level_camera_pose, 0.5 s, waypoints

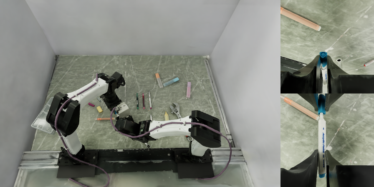R -63 876 342, -44 60 66, 83 0 55, 12. L -112 872 415, -3 100 2, 83 1 55, 11. Camera 968, 3 85 52, 100 -3 0
R484719335456560566583500555012 L472718354497600502583501555011

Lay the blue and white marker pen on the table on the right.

R498718332465566566586496550000 L462723368497600507583499556000
